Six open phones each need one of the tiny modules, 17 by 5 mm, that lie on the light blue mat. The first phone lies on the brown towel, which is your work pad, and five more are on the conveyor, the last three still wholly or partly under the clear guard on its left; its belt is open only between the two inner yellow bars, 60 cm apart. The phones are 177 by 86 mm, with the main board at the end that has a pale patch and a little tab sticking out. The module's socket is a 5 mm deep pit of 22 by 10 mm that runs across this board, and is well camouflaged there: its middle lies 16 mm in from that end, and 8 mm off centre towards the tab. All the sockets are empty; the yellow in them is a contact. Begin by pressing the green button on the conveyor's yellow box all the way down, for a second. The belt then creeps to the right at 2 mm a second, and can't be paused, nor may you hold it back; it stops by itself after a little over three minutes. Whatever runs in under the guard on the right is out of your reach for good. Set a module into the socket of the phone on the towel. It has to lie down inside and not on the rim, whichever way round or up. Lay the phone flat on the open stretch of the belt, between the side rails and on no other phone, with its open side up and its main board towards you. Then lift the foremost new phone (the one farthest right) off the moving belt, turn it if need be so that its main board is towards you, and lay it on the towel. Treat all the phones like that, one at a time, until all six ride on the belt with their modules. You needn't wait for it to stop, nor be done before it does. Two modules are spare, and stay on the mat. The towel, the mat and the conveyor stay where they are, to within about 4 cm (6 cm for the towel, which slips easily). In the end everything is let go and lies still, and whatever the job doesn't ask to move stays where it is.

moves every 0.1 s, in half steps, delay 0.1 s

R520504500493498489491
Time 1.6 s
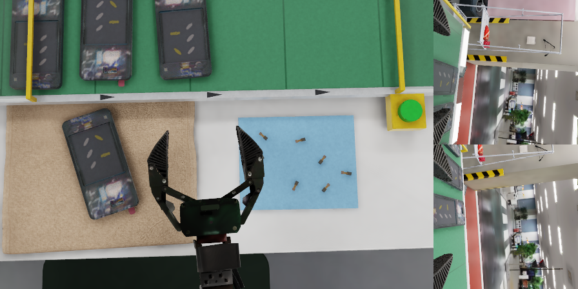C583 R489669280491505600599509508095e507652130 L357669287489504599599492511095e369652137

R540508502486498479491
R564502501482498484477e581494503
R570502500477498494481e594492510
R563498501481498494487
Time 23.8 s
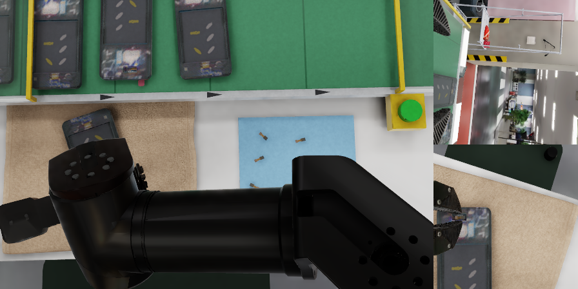C583 R451702247482598494470500595012e531601232 L357669287489504599599492511095e369652137

R495484509496526517530
R493488509496530521523
R495492507498534516527
R495494507499536510518
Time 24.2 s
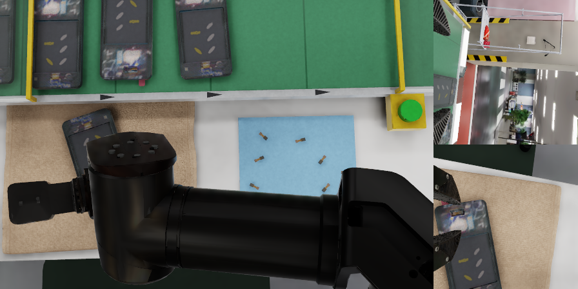C583 R450699249470595497489500599042e538606228 L357669287489504599599492511095e369652137

R490496503499538506518
R492498505498540502512
R492500505498540502514
R491500507500540502510
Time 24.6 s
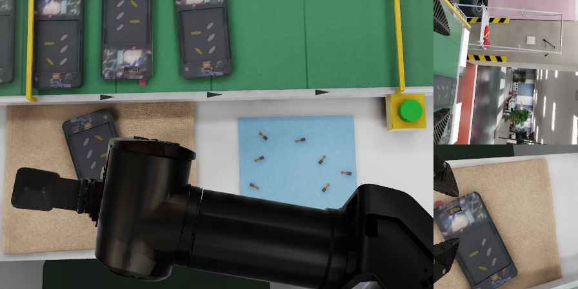C583 R450699251468594506517499599062e539615223 L357669287489504599599492511095e369652137

R495500507498540502514
R491500505498540504511e484542480
R495502507498540502515e490526485
R499504506498540500511
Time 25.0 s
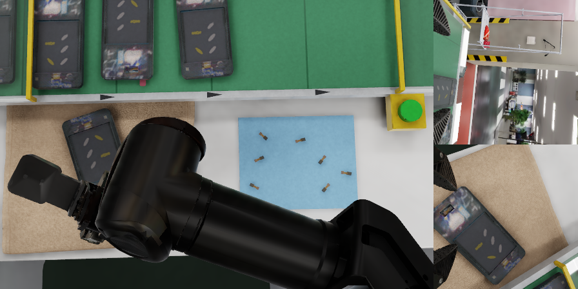C583 R448698252470594516544499590077e535626218 L357669287489504599599492511095e369652137

R497504506498540500513
R496506504498540500509
R494508505498540502508e501514488
R494510503498540502505e500514486
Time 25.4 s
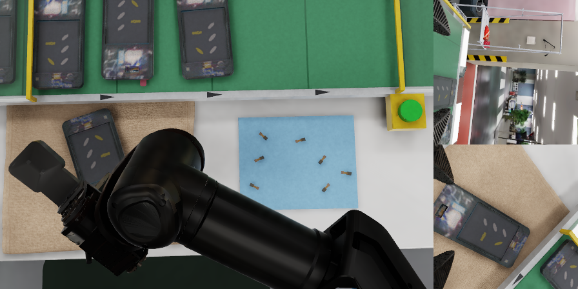C583 R448699254475594524569499573090e533632214 L357669287489504599599492511095e369652137

R500514504498538498500
R496514500498538500500
R494512503498538500500
R494512501498536500500
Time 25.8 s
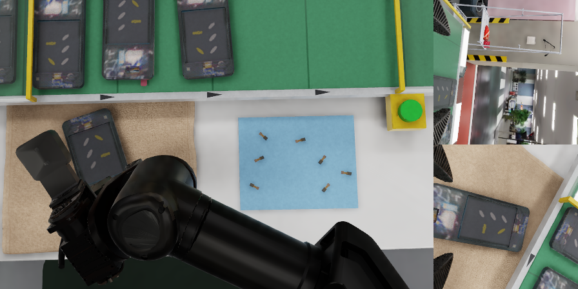C583 R447701256484594530587499550094e532636211 L357669287489504599599492511095e369652137

R494510501500528502500
R498508500500522502500e500502498
R498502500500510500500e503494506
hold
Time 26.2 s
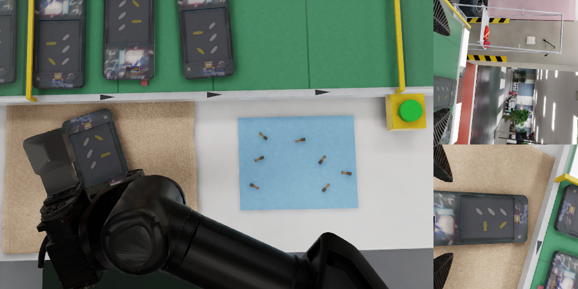C583 R446702256489594532595500532094e530639208 L357669287489504599599492511095e369652137

hold
hold
hold
R499514506
R497526510
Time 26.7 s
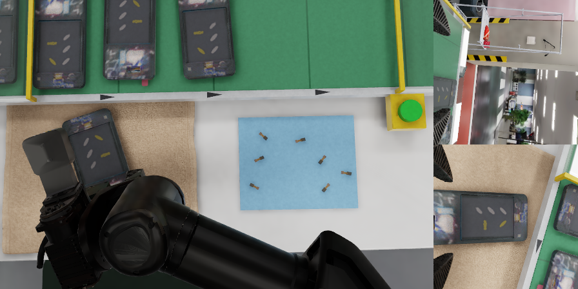C583 R446703256489594533595500532094e530639209 L357669287489504599599492511095e369652137

R497532510
R497534512
R497530508e497494508
R499522506e499492510
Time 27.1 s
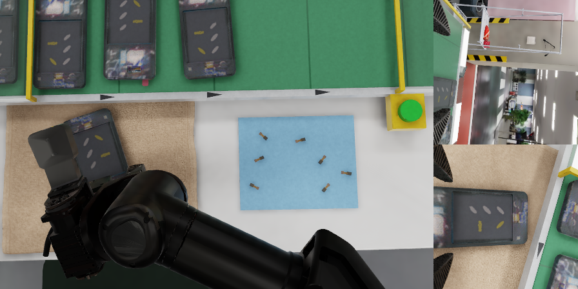C583 R446709259489594533595500532094e529639209 L357669287489504599599492511095e369652137

R501510506500500500476
R504504504500502500476
R502500502500502500479
R502500500500500500485
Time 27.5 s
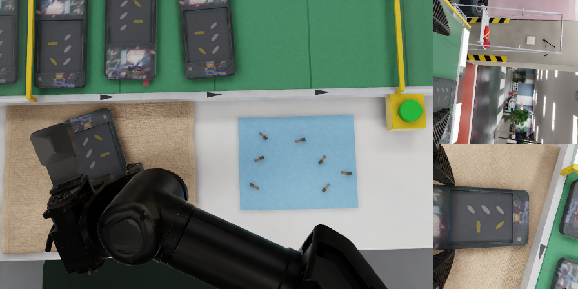C583 R445711259489594532595500532086e528638210 L357669287489504599599492511095e369652137

R502500500500500500484
R502502500500500500484
R500480500
R500458500
R505434509
R514422517502502502490
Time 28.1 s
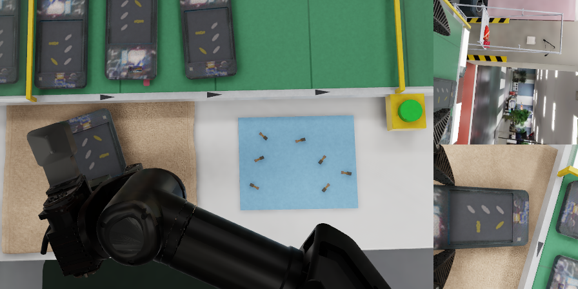C583 R446706259490594532595500532086e529637211 L357669287489504599599492511095e369652137

R532436531502504502490
R543456540502504502490e539456524
R538474534e535458522
R540486534502504500490
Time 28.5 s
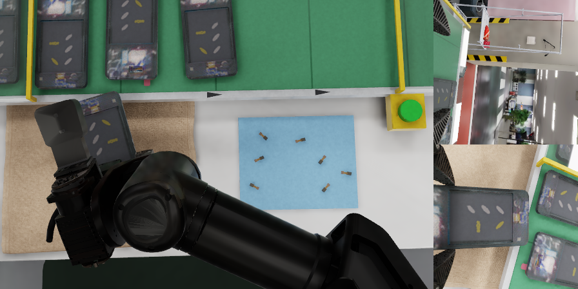C583 R453695264490594532596500529086e535631214 L357669287489504599599492511095e369652137

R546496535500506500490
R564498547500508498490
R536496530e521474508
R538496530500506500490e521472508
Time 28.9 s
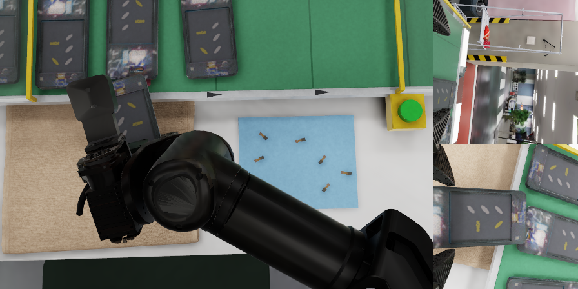C583 R462694271491594533597500526083e541626215 L357669287489504599599492511095e369652137

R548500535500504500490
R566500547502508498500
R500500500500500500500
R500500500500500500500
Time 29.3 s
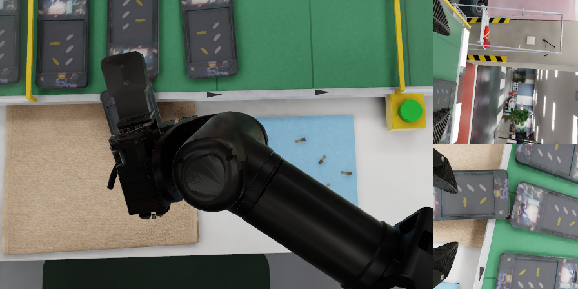C583 R471694278493594533597499522070e545622216 L357669287489504599599492511095e369652137

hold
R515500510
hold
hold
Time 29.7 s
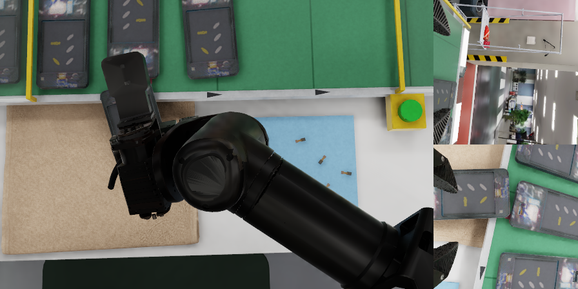C583 R471694277493594533597500523070e545622216 L357669287489504599599492511095e369652137

hold
R493500493506498499525
R486500483512498499525
R478504466516496500520
R475508460516496500509
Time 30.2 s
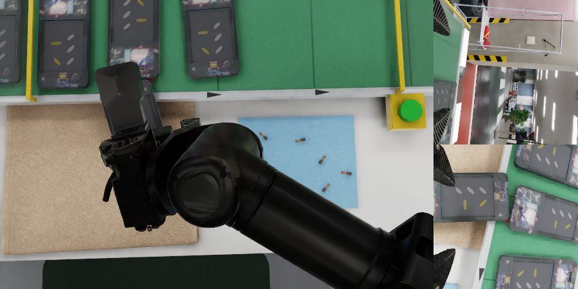C583 R469694276493592539597498523089e545623214 L357669287489504599599492511095e369652137

R484508468510496501500
R487512475508498501500
R490514481510500499500
R487516475506498499500
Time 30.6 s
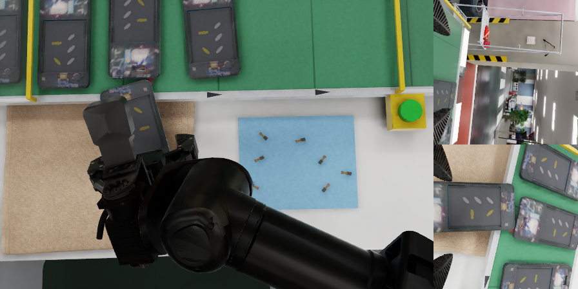C583 R466695272492588548597495524095e547627210 L357669287489504599599492511095e369652137

R488512481506498501500e504502496
R493506489e504498500
R497510488502498500500
R495510492504498500500
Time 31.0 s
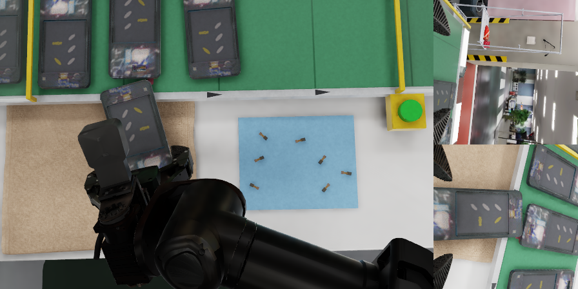C583 R464697269492586551597495525095e547628208 L357669287489504599599492511095e369652137

R495514489
R493512489502500500500
R495506492
R495504492
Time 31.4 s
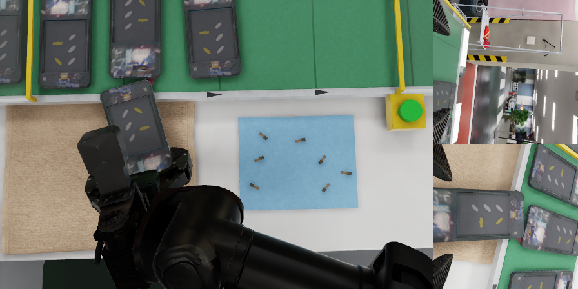C583 R464699268492585553597494525095e547629207 L357669287489504599599492511095e369652137

hold
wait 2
R498512504500498504500
R497524508499498506500
R504534514498500504500
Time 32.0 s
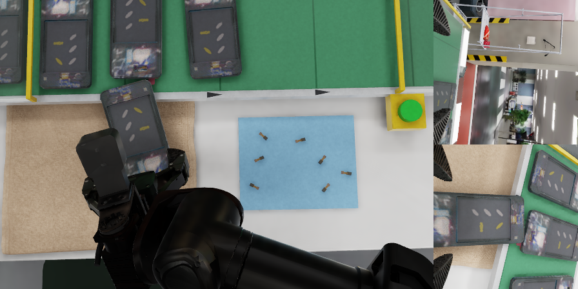C583 R462700268489584553596496526095e547630207 L357669287489504599599492511095e369652137

R500536516498500504500
R499530512
R499522510
R498512504500500500475
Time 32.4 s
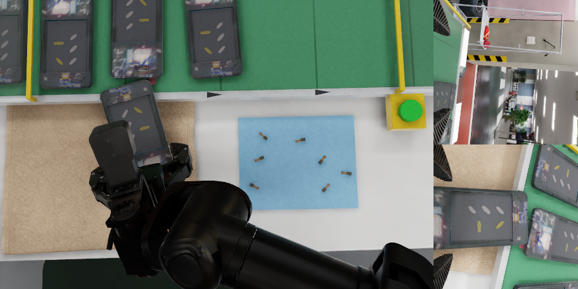C583 R462706271487584552596498526095e547631206 L357669287489504599599492511095e369652137

R500504500500500500475
R500502500500500500478
R500502500500500500484
R500502500500500500484
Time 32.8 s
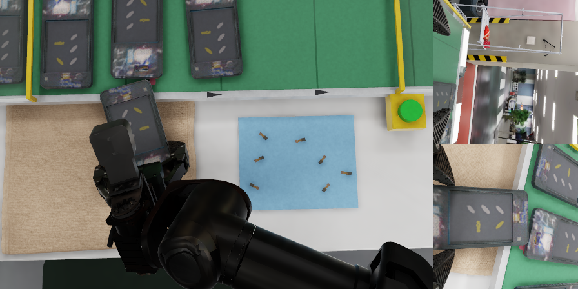C583 R462707271487584552596498526086e546631207 L357669287489504599599492511095e369652137

R500502500500500500484
R500484498492500499490
R500466498484500498490
R507444511479500496490
R516432520477502494490
R534444538483504496490
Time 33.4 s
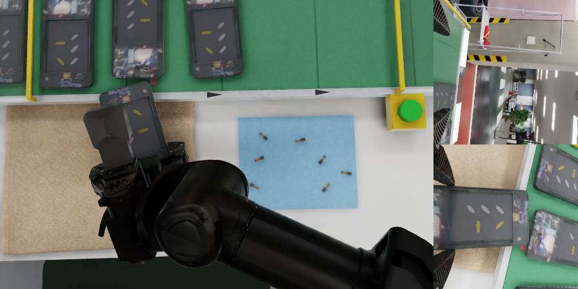C583 R463701269489591539596500527086e545627211 L357669287489504599599492511095e369652137

R548460549492506499490
R546478537496506498490
R546488537498506500490
R551494541500506500490
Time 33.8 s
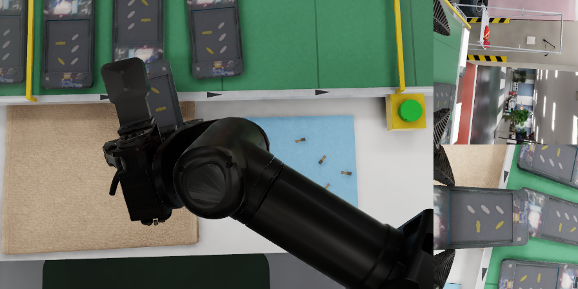C583 R471694276491594533597500524086e546620215 L357669287489504599599492511095e369652137

R568494551502508498490
R544494533
R544496533500506500490
R549496539500506500490
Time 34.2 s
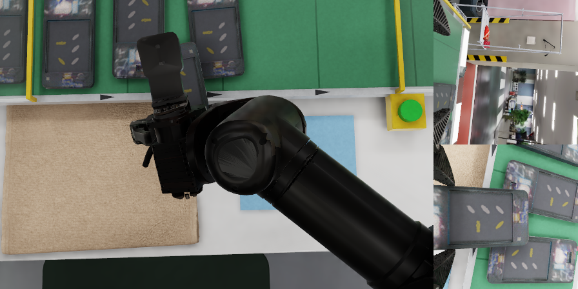C583 R481694283493594533598500520086e549617215 L357669287489504599599492511095e369652137

R568494551502508498490
R544494535
R544494533500506500490
R551496539500506502490
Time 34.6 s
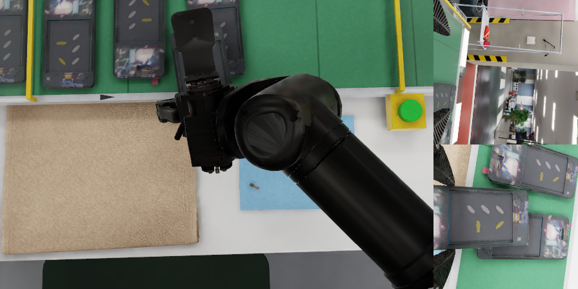C583 R490694291494594533599500517086e550614216 L357669287489504599599492511095e369652137

R566494549502508500490
R548494535502506498490
R544494533502506498490
R551496539500506500490
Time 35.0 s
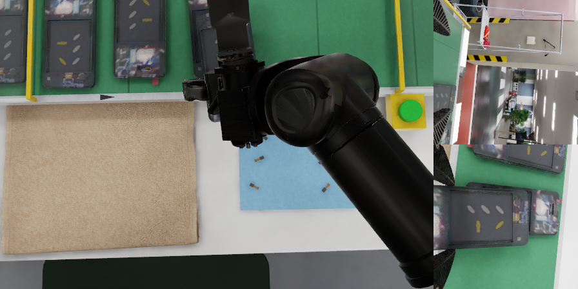C583 R500694298496594534599500513086e551612217 L357669287489504599599492511095e369652137

R564496547500508500490
R542494534e493498507
R542496532500506500490e491498507
R544500537500506502490
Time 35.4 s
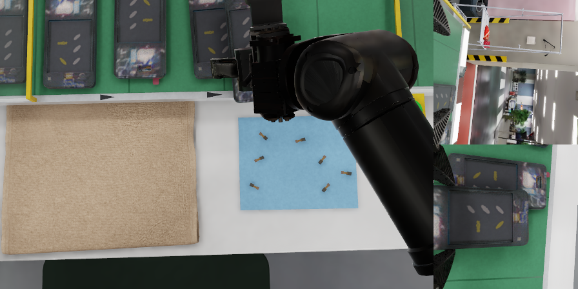C583 R510694305497594534600500509086e550610219 L357669287489504599599492511095e369652137

R561500545502508500490
R540498530
R531506523500504498490
R529512525
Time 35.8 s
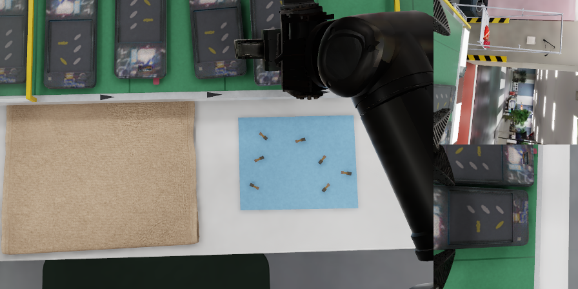C583 R519695312498594534600500505086e547608221 L357669287489504599599492511095e369652137

R533512523500504500490
R528508519
R515504512
R509506509
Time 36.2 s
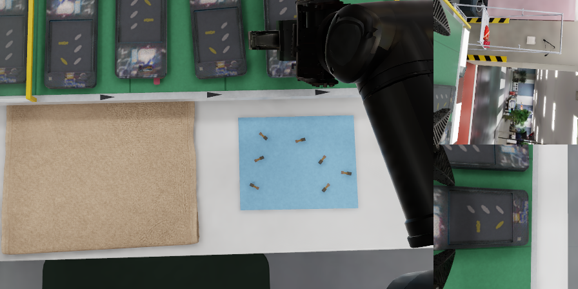C583 R525698315498594534600500504086e544607224 L357669287489504599599492511095e369652137

R507510509500502500490
R507510507
R505508508
R507508507
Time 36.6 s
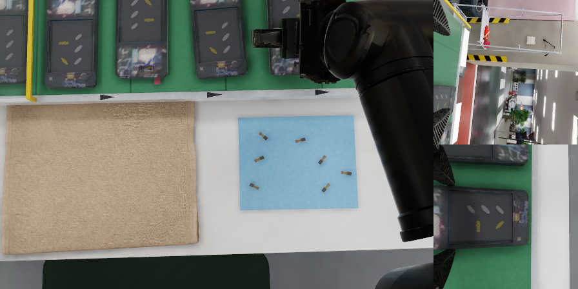C583 R526700317499594534600501503086e542607225 L357669287489504599599492511095e369652137

R502508504
R500508504
R498504502502500500514
R500502500500500500509
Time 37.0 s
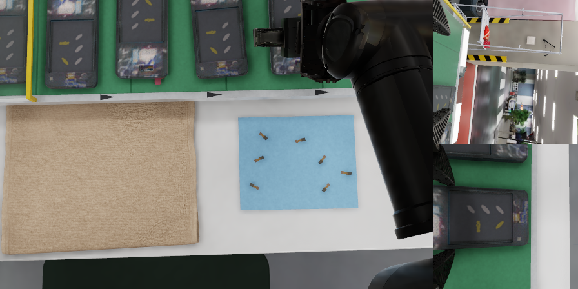C583 R527702318499594534600500503086e541607226 L357669287489504599599492511095e369652137

R500498500500500500508
R502498500500502500505
hold
hold
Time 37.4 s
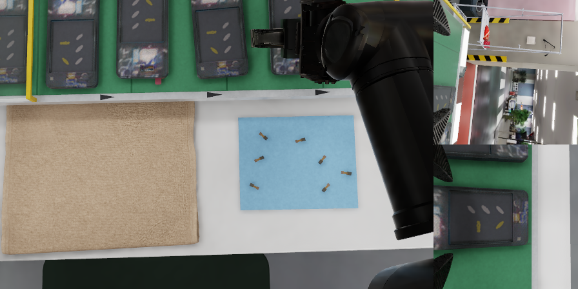C583 R527702317499594534600500502094e541608225 L357669287489504599599492511095e369652137

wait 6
R495486494
R493470489
R474462487500496500500
R456464485
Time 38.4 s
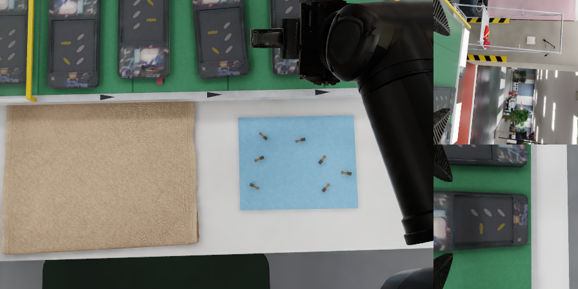C583 R526698316499594534600500502094e543607224 L357669287489504599599492511095e369652137

R434476489500494500500
R427488492500494500500
R433496493500494502500
R441498495500494502500
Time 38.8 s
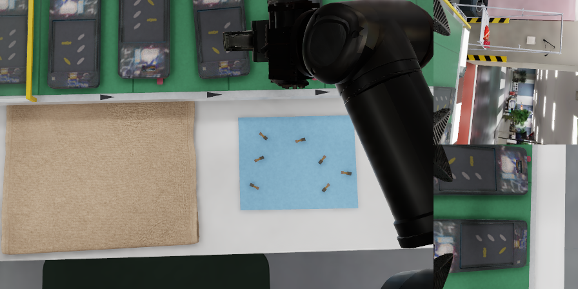C583 R514694314499594534600500505094e543608224 L357669287489504599599492511095e369652137

R451500497
R449500498
R461500496500496500500
R474500499
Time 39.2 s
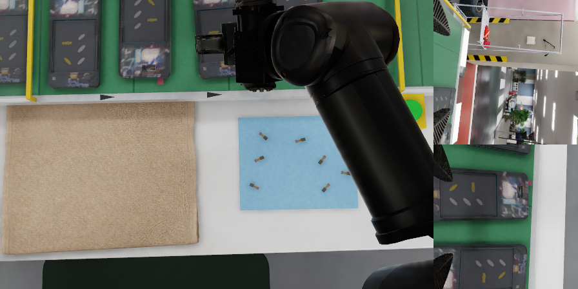C583 R505694313498594534600500507094e540610225 L357669287489504599599492511095e369652137

R476500499
R480502498
R482502498
R480500498500498502500
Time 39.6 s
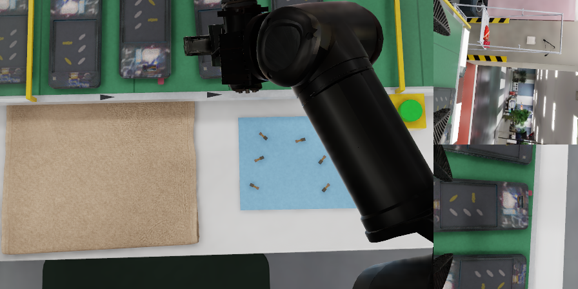C583 R501694313498594534600499508094e539610226 L357669287489504599599492511095e369652137

R480500500
R480500500
R484500500
R494502499
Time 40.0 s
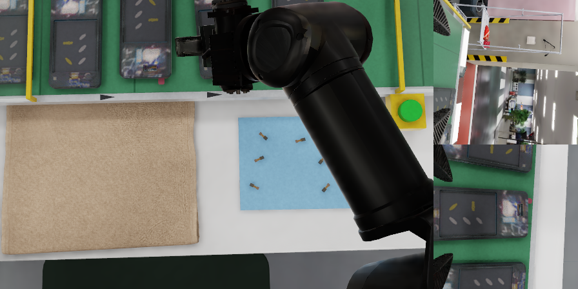C583 R498694313497594534600500508094e538611226 L357669287489504599599492511095e369652137

hold
hold
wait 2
R497512506
R497524512
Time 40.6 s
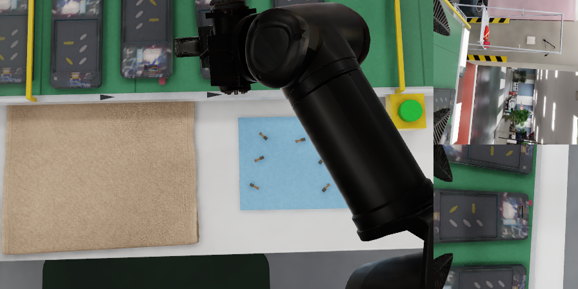C583 R497694313497594534600501509094e537611226 L357669287489504599599492511095e369652137

R499534512
R502534516
R501530512
R503522508
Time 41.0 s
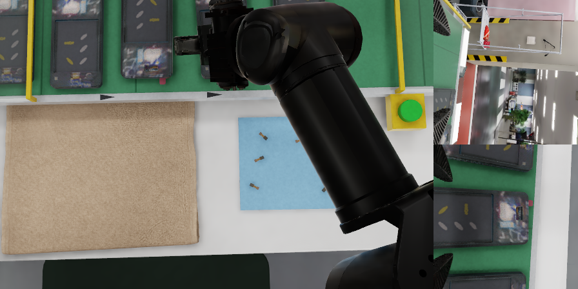C583 R497700315496594534600501509094e533612228 L357669287489504599599492511095e369652137

R504510504500500498475
R502502502500500498475
R500498502500500500479
R500500500500500500484
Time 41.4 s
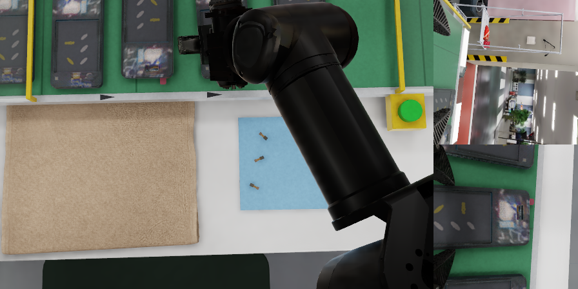C583 R497702316497594534600500509086e531612228 L357669287489504599599492511095e369652137

R500500500500500500484
R500500500500500500484
R498482498500498500490
R495466494500496500490
R489452487502486500490
R481448478502478500490
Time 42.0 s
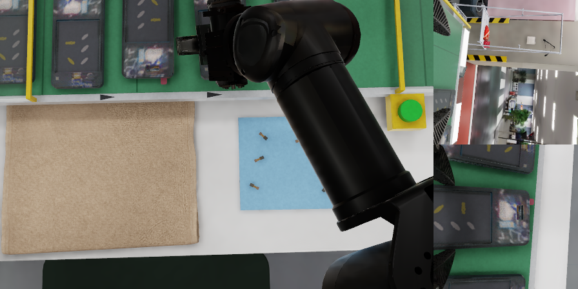C583 R496699314496594533599500512086e533611228 L357669287489504599599492511095e369652137

R475460471500470500490
R472474467500464502490
R476488464502462500490
R480494468502462498490
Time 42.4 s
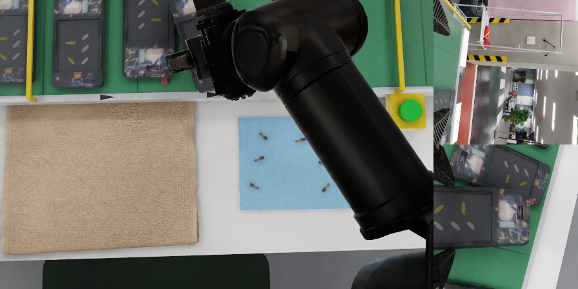C583 R491692308488594532594501533086e539607227 L357669287489504599599492511095e369652137

R478496468500460500490
R481496470500460500490
R483496470502462498490
R479498470502462498490
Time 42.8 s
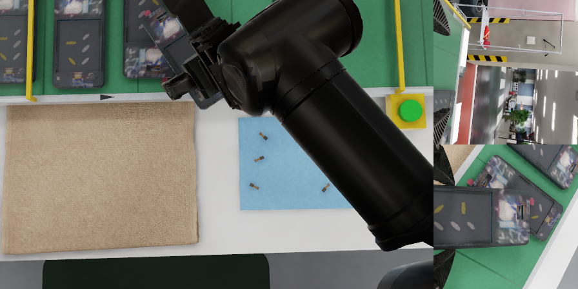C583 R487692302480594527581501559086e542604226 L357669287489504599599492511095e369652137

R479498470500460500490
R481498470500460500490
R483498470502462498490
R480500468502462498490
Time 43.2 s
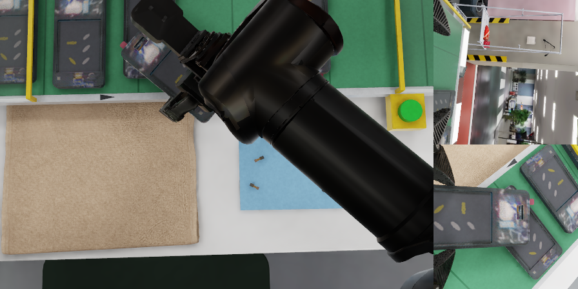C583 R483692295473594521561500579086e545600226 L357669287489504599599492511095e369652137

R480500468500460500490
R483500470500460500490
R485500470500462500490e508494495
R480500468500462500490e506498497
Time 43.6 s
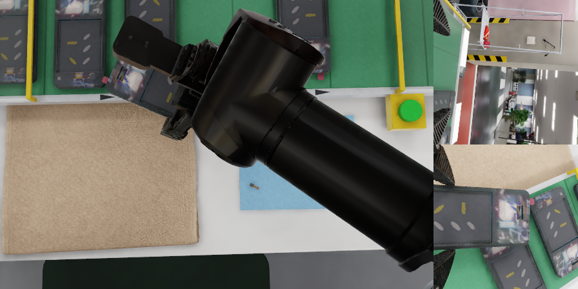C583 R479692289468594512536500593086e547597225 L357669287489504599599492511095e369652137

R478500468500462500490
R480500466500462500490
R483500470500462500490
R483500470500462500490
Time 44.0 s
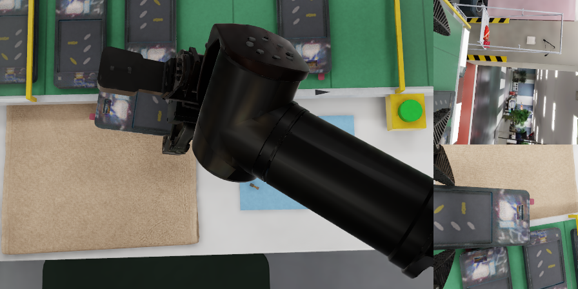C583 R474691283466594503509500600086e547596225 L357669287489504599599492511095e369652137

R483500470502462498490
R478500468500460500490
R478500466500460500490
R483500470500462500490
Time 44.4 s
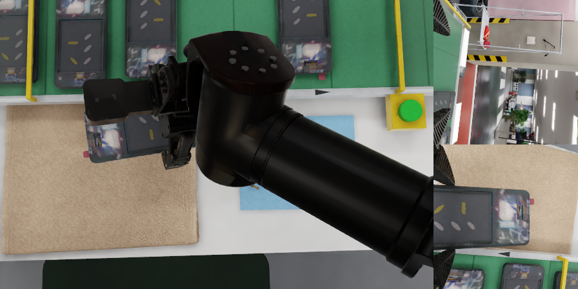C583 R470692276466594493480500598086e546594226 L357669287489504599599492511095e369652137

R481500470500462500490
R481500472500462500490
R483500472500462500490
R483500474500462500490e485510508
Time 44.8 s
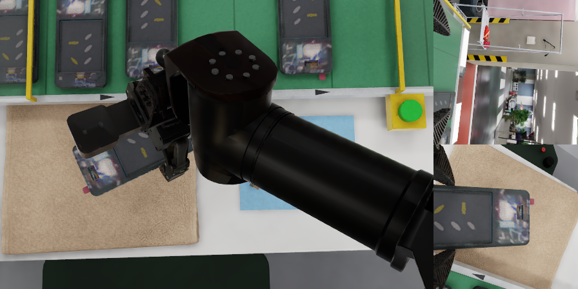C583 R466692269469594484453500589086e544594228 L357669287489504599599492511095e369652137

R483504476500462498490e481514508
R481508476500462500490
R486516481500462502490
R494524487500462500490
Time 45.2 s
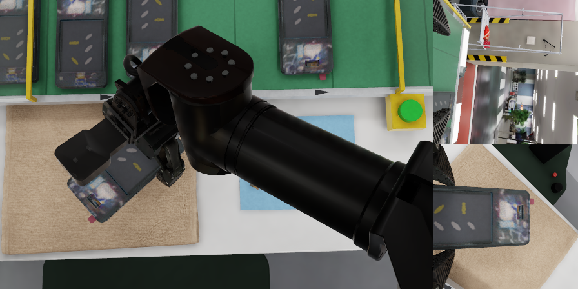C583 R463692264475594476430500571086e540596230 L357669287489504599599492511095e369652137

R497528490500464498490
R495528491500464500490
R497530492500462500490
R497532492500462498490
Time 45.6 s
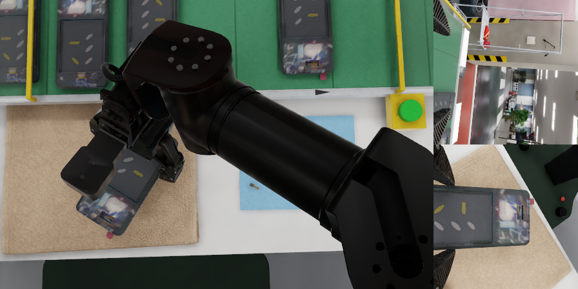C583 R462697262483594471413499549086e532599232 L357669287489504599599492511095e369652137

R495530492500464498490
R497530492500464500490
R499530494500464500490
R497526494500468498490
